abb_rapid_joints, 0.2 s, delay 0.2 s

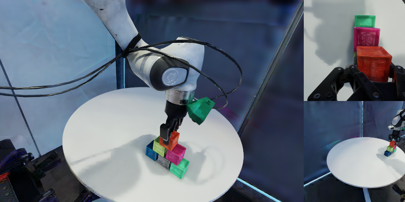R joints -28 30 4 -110 -2 140 -114, 565 -261 143, -1 1 -100, -100 -2 1, 54. Camera 189 -421 509, 73 50 -47, 60 -79 9
MoveAbsJ [-28.5,30.4,3.8,-110.4,-2.5,140.3,-113.7], vmax, fine, tool0;
g_MoveTo 54.1;

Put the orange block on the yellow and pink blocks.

MoveAbsJ [-28.2,31.7,3.5,-108.9,-3.0,140.4,-113.3], vmax, fine, tool0;
g_MoveTo 88.2;
